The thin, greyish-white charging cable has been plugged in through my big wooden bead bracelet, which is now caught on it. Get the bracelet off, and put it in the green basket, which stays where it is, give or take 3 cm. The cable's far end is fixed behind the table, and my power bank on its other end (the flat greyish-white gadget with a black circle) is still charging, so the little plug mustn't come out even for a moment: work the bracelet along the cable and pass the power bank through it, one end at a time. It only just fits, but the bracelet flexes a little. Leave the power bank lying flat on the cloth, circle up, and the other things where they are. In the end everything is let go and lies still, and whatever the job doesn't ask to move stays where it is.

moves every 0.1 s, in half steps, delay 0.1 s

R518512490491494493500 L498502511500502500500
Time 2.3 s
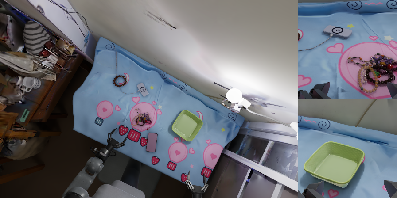C586 R572805163514558580599499483090e521739022 L453842219549557567581498442089e368772102

R535524479483490487500 L493504523500504500500
R553532477474484480500 L487504536501506502495
R559536481471478476500 L486506539501508502495e470514548
R561532498472474474495 L487504543501508502494e471514550
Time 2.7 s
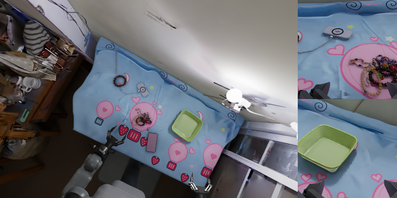C586 R580810159515567573599487492090e531736023 L452842224551557565579498439087e367774106

R559530511472472476495e627460536 L487506541501506502500
R547526537475468477494e641462552 L487506543500506500494
R540528554477464476500 L484508544501508502495
R518530581484462478500 L480508552501508502493
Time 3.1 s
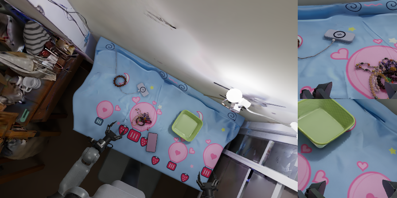C586 R591817162514577562595471515085e554731031 L450843232554557562576498435081e363777116

R503532599487464481500 L481508555501510502495
R477532605492466488500 L481508560501510502492
R464530608497468491500 L479510560501508502494
R448532601499472496494 L479510560501508502492
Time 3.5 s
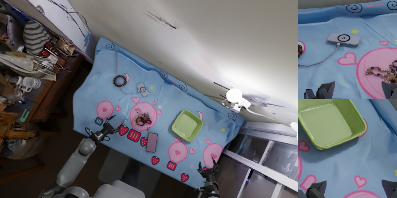C586 R591823180510580559585462538084e579727050 L448844243559557558571499429073e359779127

R438534596499474498494 L479510560501510502495
R432532590502478499495 L479508562501510502493
R425532583503480501500 L479508560501510502495
R418536573501480504500 L479508560500510500492
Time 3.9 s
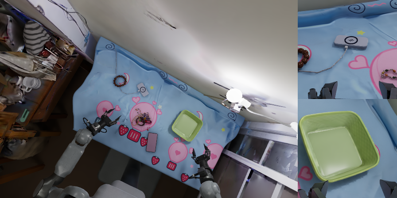C586 R579828200501579562578461548078e595720076 L444845254563557553565499424065e357781140

R412538569501482504500 L479510560500508500494
R408536564502484506500 L480512558501508502492
R402532564503484509500 L482510557499510503495
R402530560503488509500 L481510560499510503492
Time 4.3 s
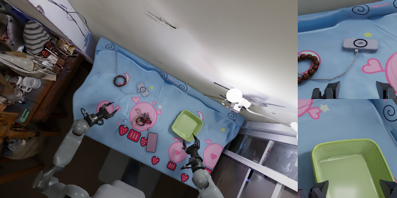C586 R563834214491577564575463555078e600717102 L441847266566557549559500420056e356781152

R400528558503490509500 L479508560501508502495
R392524555505490513495 L480512558500508500492
R393522552505490513495e487542579 L480512558500510500495
R398522553503494516495 L477512561499510503492
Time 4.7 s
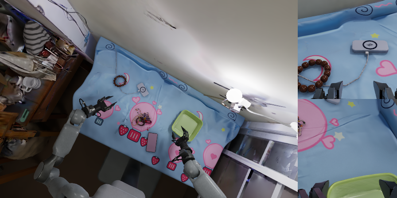C586 R544838226482573566574466558075e599722121 L438848277570556544553500415048e358781165

R402520558504498518500 L477510561499508503494
R412522571503500522500 L479508560501508502492
R418524580502500525500 L478510559501508502495
R429526586502502525500 L484514552499508503494
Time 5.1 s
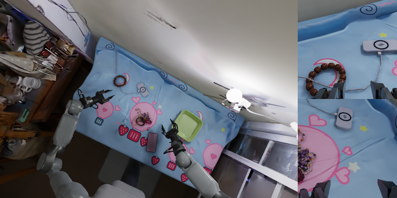C586 R527842239471568568578476557072e595731135 L435849289573557538546500411039e362781178

R429526588503504527500 L491518548499506503500
R429526588503504527500 L507524533
R429528588502504525500 L521532522
R432530583503504522500 L525532512
